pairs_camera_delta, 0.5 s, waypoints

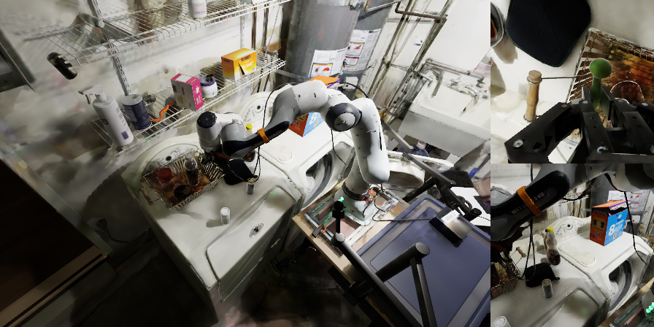R -156 -13 1114, -6 41 91, -54 76 -38, 13. Camera 988, 2 -67 -74

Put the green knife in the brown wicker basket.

position x=-44 y=+75 z=+68 rotation rx=-0.1 ry=-1.1 rz=+0.4 grip=-13
